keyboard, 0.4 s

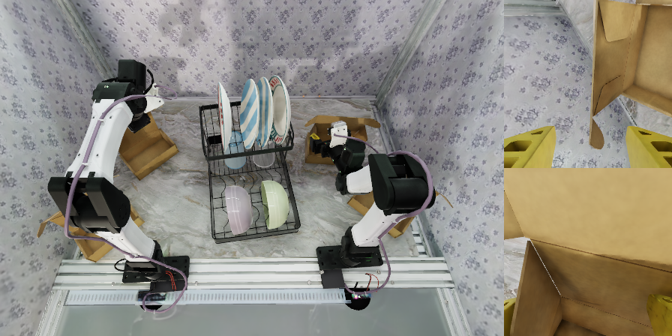R 264 728 570, -21 17 96, 97 -9 23, 80. L -382 588 528, -49 75 44, 55 66 -52, 45. Camera 852, -1 86 50, 100 1 0

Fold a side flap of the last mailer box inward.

R> d25 w1 i2 e6 j1
